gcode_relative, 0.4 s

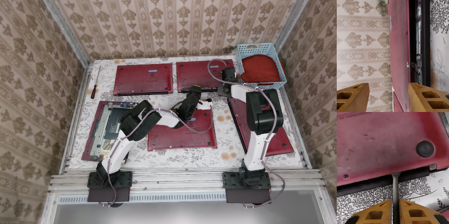R 463 -272 43, 54 -14 -83, -17 -98 6, 5. L 438 -109 81, 91 -34 -25, -26 2 -97, 41. Camera -181 -14 976, 49 5 -87, 1 -100 -5

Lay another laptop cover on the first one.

T1 G91 G1 X0.2 Y-2.5 Z3.4 A0.4 B0.1 C2.3 S0.0
T2 G91 G1 X12.6 Y-6.2 Z-5.6 A0.0 B-0.1 C0.2 S40.7
